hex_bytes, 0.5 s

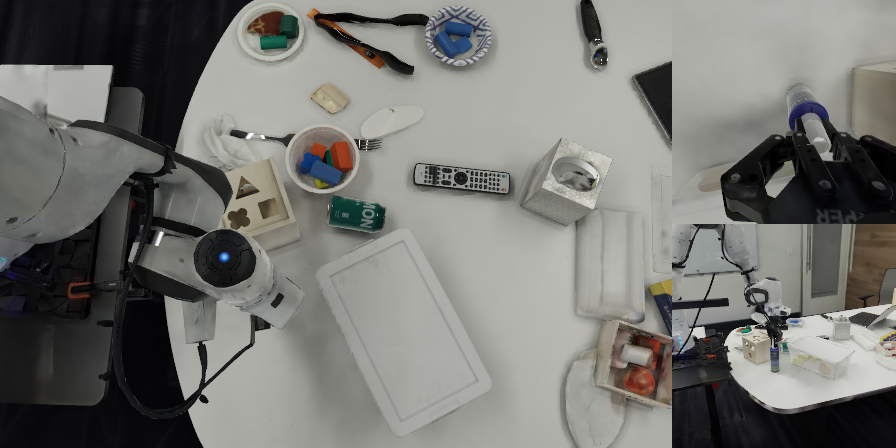R -130 978 126, -1 100 0, -17 0 99, 26. Camera 1139, 0 97 25, 100 0 0

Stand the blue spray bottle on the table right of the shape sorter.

80E808769800800800093
